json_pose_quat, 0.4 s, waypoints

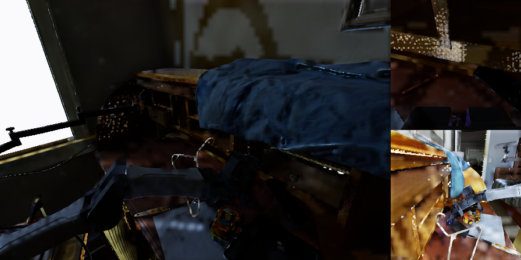R 694 68 37, 72 53 -45, 58 -82 -3, 0. Camera 368 -390 517, 29 87 -38, 94 -34 -7
{"arm": {"position": [0.694, 0.068, 0.037], "rotation": [0.172, -0.814, -0.250, -0.495], "gripper": 0.000}}

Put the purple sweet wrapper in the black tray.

{"arm": {"position": [0.711, 0.047, 0.060], "rotation": [0.136, -0.796, -0.241, -0.538]}}
